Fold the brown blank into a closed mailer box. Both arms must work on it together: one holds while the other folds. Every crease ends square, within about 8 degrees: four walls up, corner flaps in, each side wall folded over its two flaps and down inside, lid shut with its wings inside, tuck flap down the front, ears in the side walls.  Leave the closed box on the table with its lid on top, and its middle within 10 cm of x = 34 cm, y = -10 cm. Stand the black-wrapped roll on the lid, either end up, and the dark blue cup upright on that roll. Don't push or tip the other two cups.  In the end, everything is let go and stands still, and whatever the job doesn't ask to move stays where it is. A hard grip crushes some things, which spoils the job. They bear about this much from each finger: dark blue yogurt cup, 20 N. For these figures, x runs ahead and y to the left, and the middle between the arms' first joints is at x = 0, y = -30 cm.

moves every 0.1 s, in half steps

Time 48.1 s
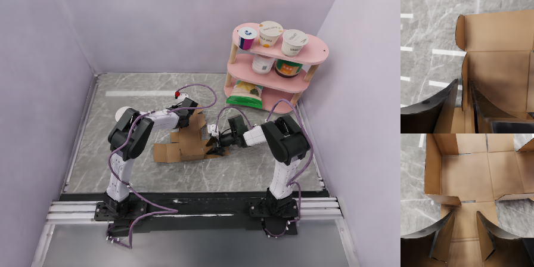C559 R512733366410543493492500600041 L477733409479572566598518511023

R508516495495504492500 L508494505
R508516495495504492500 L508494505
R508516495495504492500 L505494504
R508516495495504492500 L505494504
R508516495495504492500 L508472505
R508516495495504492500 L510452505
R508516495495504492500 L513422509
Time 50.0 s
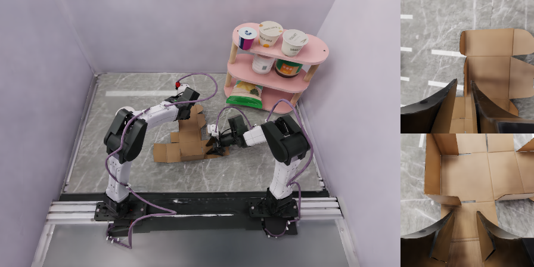C559 R512733366410543493492500600041 L479720411480572567598516512025

R508516495495504492500
R508516495495504492500 L498504501
R508516495495504492500 L498504501
R508516495495504492500 L498504501
R508516495495504492500 L498504501
R508516495495504492500 L498504501
R508516495495504492500 L498504501
R508516495495504492500 L498504501
R508516495495504492500 L498504501
R508514495495504492500 L496532498500500504500
R508516495495504492500 L497560495500500507500
R508516495495504492500 L494580494499500510494
R508516495495504492500 L491600489496500512494
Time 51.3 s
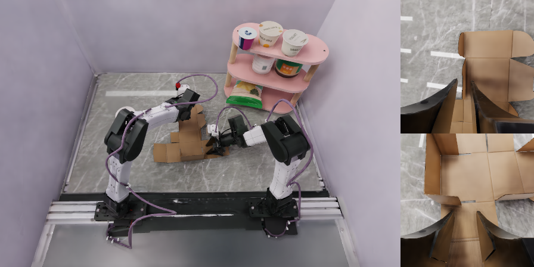C559 R512733366410543493492500600041 L480722411480570568598516512022

R508516495495504492500 L490590488495500510482
R508516495495504492500 L491570489496500509486
R508516495495504492500 L491544494499500506484
R508516495495504492500 L495532496
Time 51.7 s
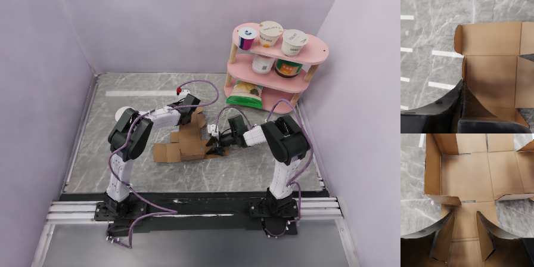C559 R512733366410543493492500600041 L479728410479571568598518512002

R508516495495504492500 L491534494497500507500
R508514495495504492500 L490534492497500507500
R508516495495504492500 L490534492497500507500
R508516495495504492500 L490532492497500507499
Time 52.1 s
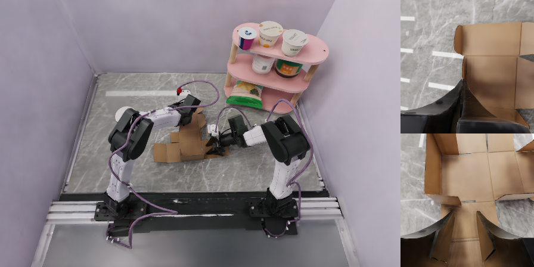C559 R512733366410543493492500600041 L480728411478569569597518513001

R508516495495504492500 L490532492494500506499
R508516495495504492500 L490532492493500504499
R508516495495504492500 L492532491492500503499
R508516495495504492500 L492532491492500503514
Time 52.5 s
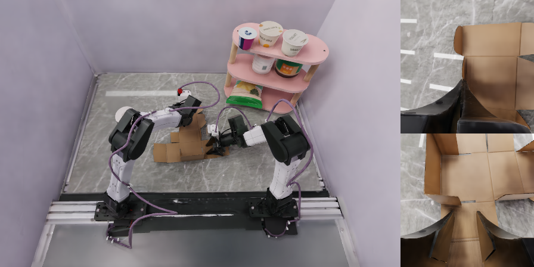C559 R512733366410543493492500600041 L480728411477568570597520513002

R508516495495504492500 L496532490492502503508
R508516495495504492500 L495530489491502501507
R508516495495504492500 L497510495
R508516495495504492500 L504482502
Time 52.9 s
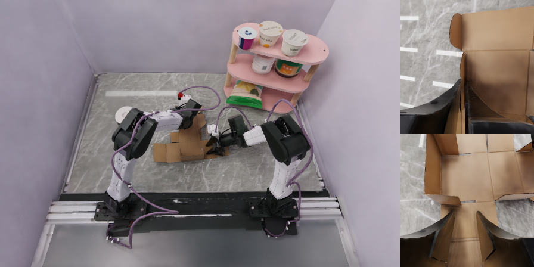C559 R512733366410543493492500600041 L479735409475570567597523512009

R508516495495504492500 L504482502
R508516495495504492500 L504484502
R508516495495504492500 L504484502501500497516
R508516495495504492500 L504484502501500497516
R508516495495504492500 L504484502502500499512
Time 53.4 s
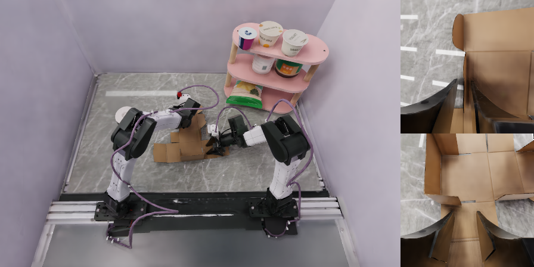C559 R512733366410543493492500600041 L478734409476571566597522512024

R508516495495504492500 L508488502
R508516495495504492500 L508488502
R508516495495504492500 L507488503
R508516495495504492500 L502488503
R508516495495504492500 L502488503
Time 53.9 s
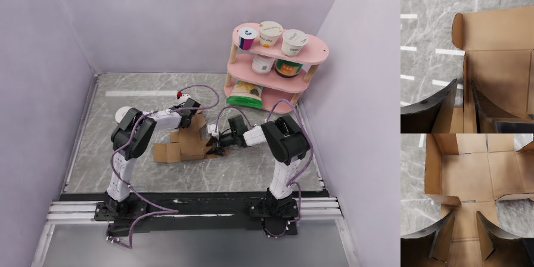C559 R512733366410543493492500600041 L478734409476572566597522511024

R508516495495504492500 L506462506
R508516495495504492500 L512436507
R508516495495504492500 L515414509
R508516495495504492500 L518404505
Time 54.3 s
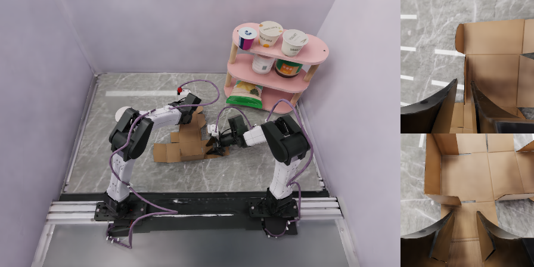C559 R512733366410543493492500600041 L480726411477571567597520512024

R508516495495504492500 L510436496
R508516495495504492500 L501474490
R508516495495504492500 L492504488497500507500
R508516495495504492500 L492514491497500507500
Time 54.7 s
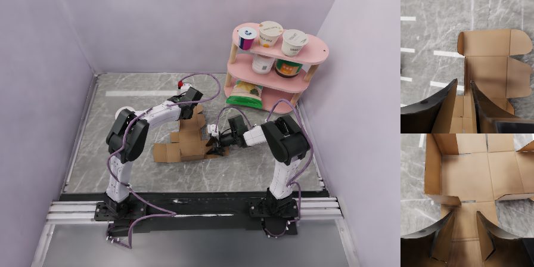C559 R512733366410543493492500600041 L481719411478571567597519512024

R508516495495504492500 L495510496
R508516495495504492500 L495510496
R508516495495504492500 L495510496
R508516495495504492500 L495510496
R508516495495504492500 L495510496
R508516495495504492500 L495510496
R508516495495504492500 L496508498
R508516495495504492500 L498504501
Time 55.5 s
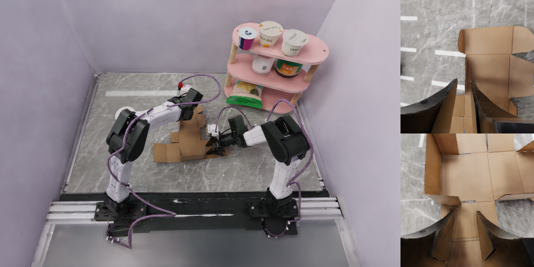C559 R512733366410543493492500600041 L481720410477571567597521512024

R508516495495504492500
R508516495495504492500
R508516495495504492500
R508516495495504492500
R508516495495504492500
R508516495495504492500
R508516495495504492500
R508516495495504492500
R508516495495504492500
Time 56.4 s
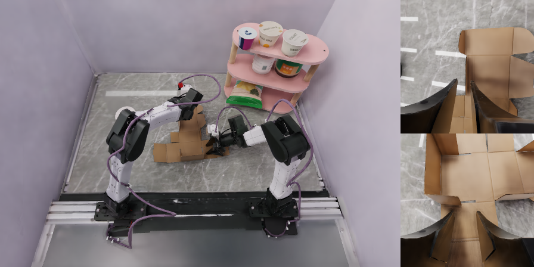C559 R512733366410543493492500600041 L480719410477570567597521512024

R508516495495504492500 L496520500500500496500
R508514495495504492500 L493534500499500491500
R508516495495504492500 L490544499498500489500
R508516495495504492500 L490540499499500487500
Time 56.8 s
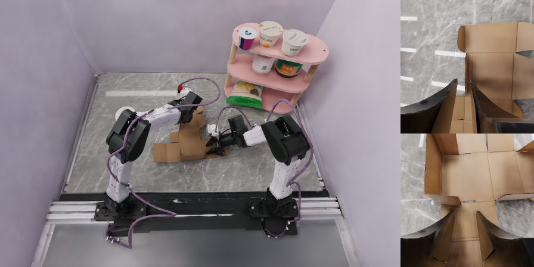C559 R512733366410543493492500600041 L480724409477571567597520512024

R508516495495504492500 L498528504500500486500
R508516495495504492500 L497524507500500486490
R508516495495504492500 L498520508500500488490
R508516495495504492500 L499520506498500489492
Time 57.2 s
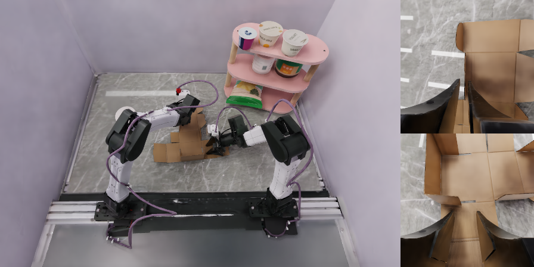C559 R512733366410543493492500600041 L479727409480571568598517512015

R508516495495504492500 L498522504499500491500
R508516495495504492500 L494526502497500492500
R508516495495504492500 L493524500496500493485
R508516495495504492500 L494518502496500493485
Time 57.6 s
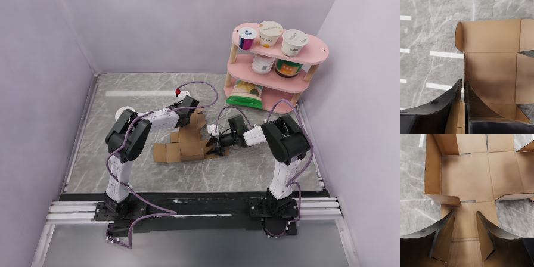C559 R512733366410543493492500600041 L479728409481570569598515512005

R508516495495504492500 L497514502496500493491
R508516495495504492500 L494514502495500496500
R508516495495504492500 L494514502495500496500
R508516495495504492500 L494514502495500496500
R508516495495504492500 L496514500495500496499
R508516495495504492500 L496514500
R508516495495504492500 L494514502
R508516495495504492500 L494512502
R508516495495504492500 L494512502
R508516495495504492500 L494512502
R508514495495504492500 L494512502
R508516495495504492500 L494512502
R508516495495504492500 L494512502
R508516495495504492500 L494512502
R508516495495504492500 L494514502
R508516495495504492500 L494512502
R508516495495504492500 L494512502
R508516495495504492500 L496508500498500494499
R508516495495504492500 L496502500499500491499
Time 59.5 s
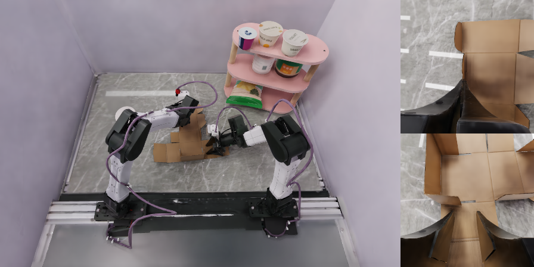C559 R512733366410543493492500600041 L479728409482570569598514512001

R508516495495504492500 L497500499501500490499
R508516495495504492500 L497500499501500490499
R508516495495504492500 L500500500500500493499
R508516495495504492500
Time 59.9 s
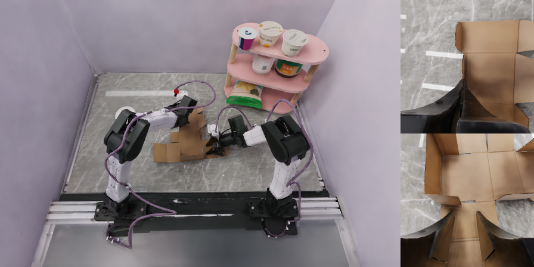C559 R512733366410543493492500600041 L479728409484571569599511512001

R508516495495504492500 L500500500500500496514
R508516495495504492500 L500502500500500496508
R508516495495504492500 L500500500500500496506
R508516495495504492500
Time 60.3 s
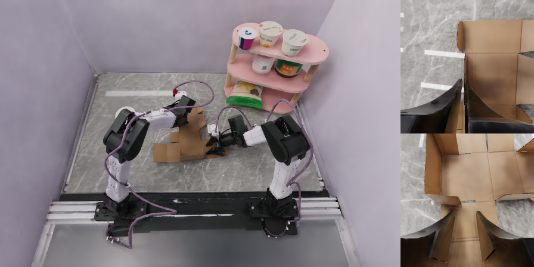C559 R512733366410543493492500600041 L478729409485572568599510512008

R508516495495504492500 L506494498
R508516495495504492500 L506494498
R508516495495504492500 L504494500
R508516495495504492500 L502494499
R508516495495504492500 L500494500501498502517
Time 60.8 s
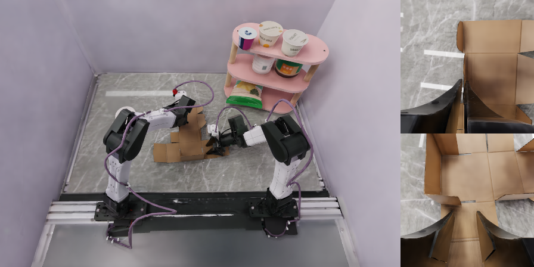C559 R512733366410543493492500600041 L478729409485572568599510512009

R508516495495504492500 L500494500501498502517
R508516495495504492500 L500494500501500502512
R508516495495504492500 L500494500
R508516495495504492500 L500494500
R508516495495504492500 L500494500
R508516495495504492500 L500494500
R508516495495504492500 L500494500
